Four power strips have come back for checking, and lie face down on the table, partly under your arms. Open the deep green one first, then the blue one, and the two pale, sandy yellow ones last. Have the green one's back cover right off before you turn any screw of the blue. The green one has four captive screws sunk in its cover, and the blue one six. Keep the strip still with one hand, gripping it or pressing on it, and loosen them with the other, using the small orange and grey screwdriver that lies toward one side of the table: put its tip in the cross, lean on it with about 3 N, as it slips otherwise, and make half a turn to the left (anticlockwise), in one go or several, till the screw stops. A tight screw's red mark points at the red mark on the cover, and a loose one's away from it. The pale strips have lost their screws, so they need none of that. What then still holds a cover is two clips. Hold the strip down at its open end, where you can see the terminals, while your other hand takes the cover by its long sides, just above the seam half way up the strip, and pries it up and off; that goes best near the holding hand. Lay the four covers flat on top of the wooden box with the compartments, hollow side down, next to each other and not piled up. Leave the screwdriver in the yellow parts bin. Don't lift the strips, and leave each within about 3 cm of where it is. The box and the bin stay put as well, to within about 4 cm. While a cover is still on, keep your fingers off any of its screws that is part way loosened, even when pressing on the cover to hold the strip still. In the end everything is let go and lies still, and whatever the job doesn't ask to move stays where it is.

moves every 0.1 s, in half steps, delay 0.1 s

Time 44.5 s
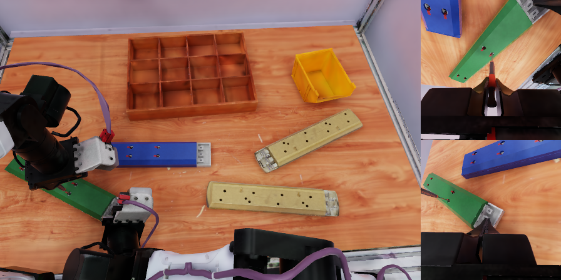C562 R459668297471538588590542511000 L425654302499600499540500408013

R541606478484488459500 L503504505499340497490
R541606478484488459500 L500504506501336498490
R542606476484488459500 L500504506501334498490
R542608476484488459500 L500504506500334500490
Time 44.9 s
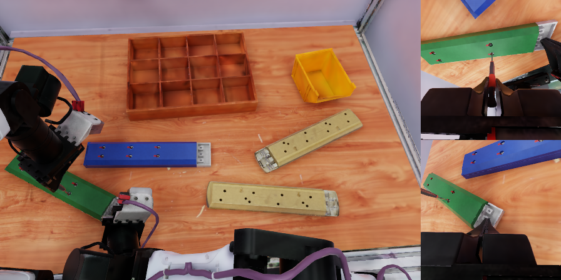C562 R459668297471538588590542511000 L427654301500600499591499459013

R542608476484488459500 L499504508500334500490
R542606476484488459500 L501504509499334502490
R541606478484488459500 L501504509499334502490
R541606478484488459500 L499504508499334502490
